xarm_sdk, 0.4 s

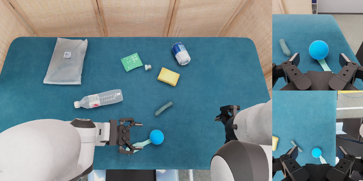R 334 -249 312, 3 1 -100, -100 -1 -3, 85. L 341 -22 75, 6 -92 -38, -100 -7 1, 85. Camera 254 -3 847, 35 2 -93, 7 -100 1
right.set_servo_cartesian([333.7, -249.1, 312.3, -178.1, 0.4, -89.7])
right.set_gripper_position(850)
left.set_servo_cartesian([341.0, -22.1, 75.1, 178.5, -67.6, -84.6])
left.set_gripper_position(850)

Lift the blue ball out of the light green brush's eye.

left.set_servo_cartesian([342.2, -23.5, 70.9, 179.0, -68.0, -84.9])
